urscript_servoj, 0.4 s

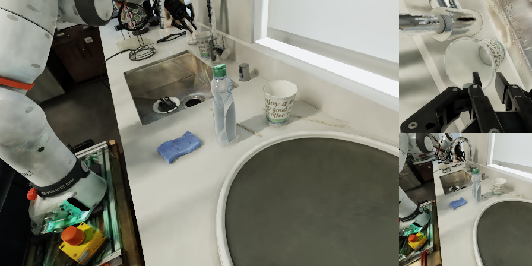R joints 37 51 18 -54 -47 105 2, 642 495 146, 44 -28 -85, -72 46 -52, 25. Camera 283 -482 415, 20 71 -67, 89 -41 -18
servoj([0.6492, 0.8846, 0.3095, -0.9388, -0.8285, 1.8242, 0.0333])
rq_move(183)

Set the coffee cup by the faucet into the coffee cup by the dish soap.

servoj([0.6511, 0.9257, 0.3105, -0.8752, -0.8073, 1.8056, -0.0092])
rq_move(182)
